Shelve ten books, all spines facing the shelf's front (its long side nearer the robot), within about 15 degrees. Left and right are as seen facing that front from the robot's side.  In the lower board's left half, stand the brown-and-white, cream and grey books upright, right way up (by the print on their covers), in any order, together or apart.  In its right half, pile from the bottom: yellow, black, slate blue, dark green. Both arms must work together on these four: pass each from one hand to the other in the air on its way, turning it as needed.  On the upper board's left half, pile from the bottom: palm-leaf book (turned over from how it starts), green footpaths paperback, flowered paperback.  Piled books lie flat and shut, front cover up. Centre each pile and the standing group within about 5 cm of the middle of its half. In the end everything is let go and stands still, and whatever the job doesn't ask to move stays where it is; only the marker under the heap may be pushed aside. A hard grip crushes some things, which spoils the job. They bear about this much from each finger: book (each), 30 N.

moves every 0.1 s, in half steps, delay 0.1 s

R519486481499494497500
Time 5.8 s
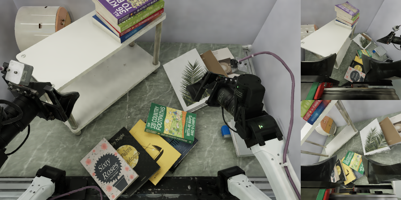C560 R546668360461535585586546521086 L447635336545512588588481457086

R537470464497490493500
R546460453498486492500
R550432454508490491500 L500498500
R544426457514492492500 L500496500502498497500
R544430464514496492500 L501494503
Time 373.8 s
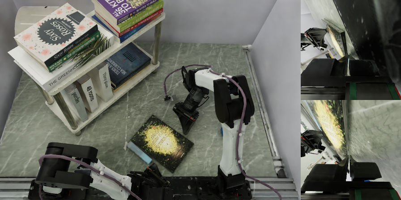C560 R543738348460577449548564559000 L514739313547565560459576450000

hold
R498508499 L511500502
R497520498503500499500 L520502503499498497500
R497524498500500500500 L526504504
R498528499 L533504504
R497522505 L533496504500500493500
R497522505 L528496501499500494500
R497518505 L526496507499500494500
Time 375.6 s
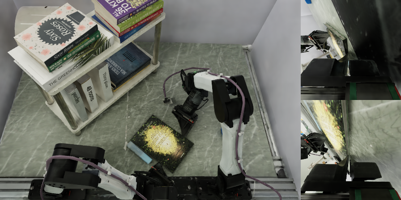C560 R542740346459575448547566558000 L518740314548564560459577451000

R496500488491502499500 L520486513502494489500
R496500488491502499500 L520486513502494489500
R496498488494502499500 L518486513501496491500
R495498490494502499500 L518486513501496491500
R495498490494502499500 L517486511501496491500
R495498490494502499500 L517486511501496491500
R496498491494502499500 L516486512501496491500
R496498491494502499500 L517486511501496491500
R496498491494502499500 L516486512501496491500
R496498491494502499500 L516486512501496491500
R496498491494502499500 L516486512501496491500
R496498491494502499500 L517486511501496491500
R496498491494502499500 L518478513505496489500
R496498491494502499500 L518470513507494485500
R496498491494502499500 L521458515513494480506
R496498491494502499500 L526444519517492473506
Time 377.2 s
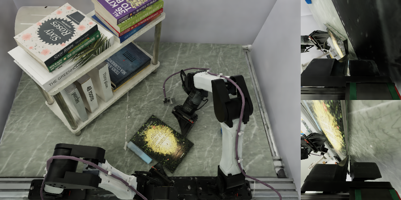C560 R542740346459574448548567557000 L518741314548564560459577451000

R495498490494502499500 L525436516525492464512
R496498491494502499500 L527426514534492457511
R495498490493502500500 L527420514541494453525
R493496489493504500500 L527420517542494451518
R493494489492504502500 L527418521542494451516
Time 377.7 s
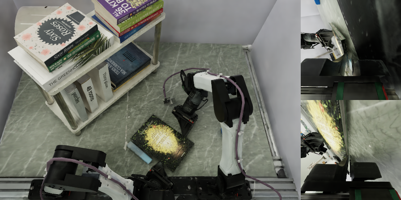C560 R543741346460575448548566558000 L518738314555551567466586462024

R491492487492504502500 L527418524540494454505
R491492487492504502500 L526422526534494460500
R491492485492504502500 L524430526527496468500
R491492485492504502500 L519444526517500480507
R489492484492502502500 L516458527510502492507
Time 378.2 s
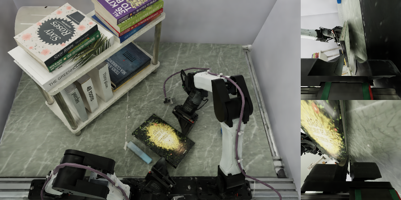C560 R543741347460576448549565558000 L521729316560527575482596480030

R491492485492502502500 L516458531503502495509
R491492485492502502500 L518452532500500496505
R491492485492502502500 L517456529497500493500
R491492485492502502500 L516464524497502493500
R491492485492502502500 L511484516
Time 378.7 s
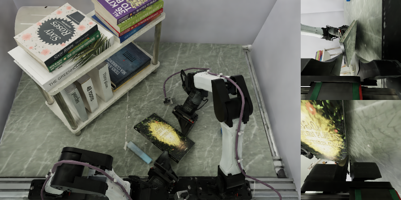C560 R543741347460575448549566558000 L523723320559522578487598482039

R491492485493502503500 L506496509498506503500
R491492485493502503500 L507498507496506502500
R492492486493502503500 L507498507496506502500
R492492486493502503500 L506498506496506502500
R491492485493502503500 L506500506496506502500
R491494485493502503500 L506500506496506502500
R491492485493502503500 L506500506496506502500
R492492486493502503500 L506500506496506502500
R492492486493502503500 L506500506496506502500
R491492485493502503500 L506502506496506502500
R492492486493502503500 L504502505496506502500
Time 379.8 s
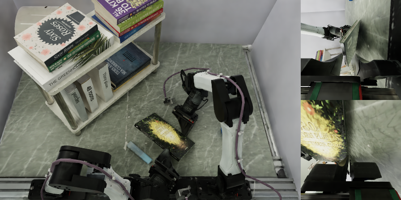C560 R543741347460575448549566558000 L523722321559522577486598483040

R492492486493502503500 L504502505496506502500
R491494485493502503500 L504502505496506502500
R492494486493502503500 L504502505496506502500
R492492486493502503500 L502500504496504502500
R491492485493502503500 L499498502
R491492485493502503500 L499500502496504507500
R492492486493502503500 L497504501493506512500
R491492487493502503500 L500504500490506513508
R491492487493502503500 L503502502485506512508
R491492487493502503500 L511506509481506512507
R493492489493502503500 L519512514477506514500
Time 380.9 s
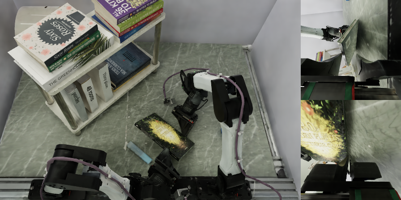C560 R542741346460575448549566557000 L523722321559527576481596481048

R493494489493502503500 L522522521476506516500
R493492489493502503500 L521536523474506519500
R493494489493502503500 L513550517475510522500
R493494489493502503500 L507560511476510523500
R493492489493502503500 L502568508479512522500
